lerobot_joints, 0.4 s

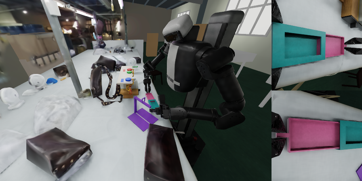R joints 62 -62 -20 -113 -2 -10 51, 159 -312 18, 2 57 -82, 100 -3 0, 9. L joints 26 22 -23 -118 -25 9 -61, 168 -36 9, -3 -82 -57, -100 4 0, 79. Camera 482 658 662, -15 -84 -52, -98 18 -1
{"right_j1.pos": 61.7, "right_j2.pos": -62.3, "right_j3.pos": -20.3, "right_j4.pos": -113.0, "right_j5.pos": -2.4, "right_j6.pos": -10.5, "right_j7.pos": 51.1, "right_grip.pos": 10, "left_j1.pos": 25.9, "left_j2.pos": 22.4, "left_j3.pos": -22.7, "left_j4.pos": -117.8, "left_j5.pos": -25.1, "left_j6.pos": 9.5, "left_j7.pos": -61.4, "left_grip.pos": 86}

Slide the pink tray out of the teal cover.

{"right_j1.pos": 61.8, "right_j2.pos": -62.3, "right_j3.pos": -20.6, "right_j4.pos": -112.4, "right_j5.pos": -3.1, "right_j6.pos": -10.6, "right_j7.pos": 51.5, "right_grip.pos": 30, "left_j1.pos": 25.9, "left_j2.pos": 22.4, "left_j3.pos": -22.7, "left_j4.pos": -117.8, "left_j5.pos": -25.1, "left_j6.pos": 9.5, "left_j7.pos": -61.4, "left_grip.pos": 76}
